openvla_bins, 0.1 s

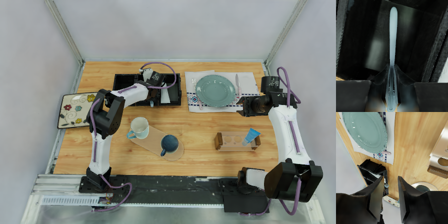R 310 -20 872, -1 5 100, 2 100 -5, 25. L -97 -86 1101, -17 -16 97, 96 -23 13, 8. Camera 947, -1 -51 -86

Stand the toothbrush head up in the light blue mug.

122 121 136 135 128 123 76 128 124 121 128 128 128 0
